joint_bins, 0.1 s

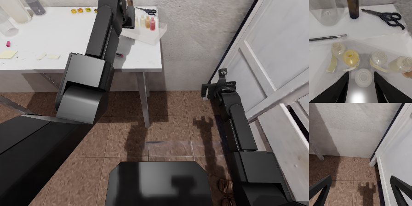R joints -7 10 0 -87 0 0 35, 614 -281 -178, 85 -10 -51, -2 -99 16, 99. L joints 50 -2 -14 65 10 7 -65, 802 138 25, 74 -8 -67, -10 -99 0, 43. Torso joints 140. Base. Camera 217 22 321, 51 0 -86, -1 -100 0

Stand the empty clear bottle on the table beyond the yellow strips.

128 128 128 128 128 128 128 253 128 128 128 128 128 128 128 105 128 128 128 128
